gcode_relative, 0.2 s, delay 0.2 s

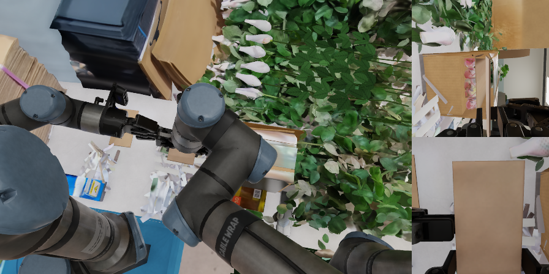R 333 81 155, 0 18 -98, 1 -98 -18, 74. L 368 128 161, 0 -99 -17, 0 -17 99, 20. Camera 127 -17 899, 32 6 -95, 17 -98 0

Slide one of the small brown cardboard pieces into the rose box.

T1 G91 G1 X0.1 Y0.1 Z0.5 A0.0 B0.0 C0.0 S62.1
T2 G91 G1 X0.2 Y0.4 Z0.1 A0.0 B0.0 C0.0 S0.1
